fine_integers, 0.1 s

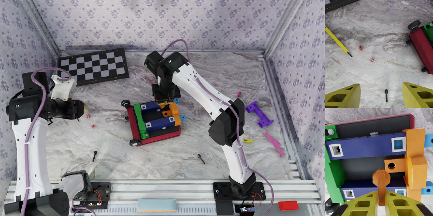R 311 -7 177, 5 11 -99, 15 -98 -11, 6. L 238 310 262, 52 -15 -84, -18 -98 6, 41. Camera -170 -2 953, 50 0 -86, 0 -100 0
31131,-699,17739,-30215,-2252,-881,622,23787,30955,26194,29026,-2367,8369,4135

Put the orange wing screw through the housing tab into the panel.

30592,-1640,15824,-31257,-822,-193,0,22672,33962,25534,30512,321,7527,4230
